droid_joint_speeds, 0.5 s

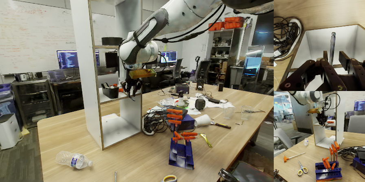R joints 10 24 -8 -99 1 134 8, 710 26 338, 19 -3 -98, 10 100 -1, 25. Camera 80 429 587, 78 -55 -29, -58 -82 -1

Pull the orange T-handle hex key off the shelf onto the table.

[-0.01, 0.01, 0.01, 0.00, 0.01, 0.01, -0.01, 0.69]
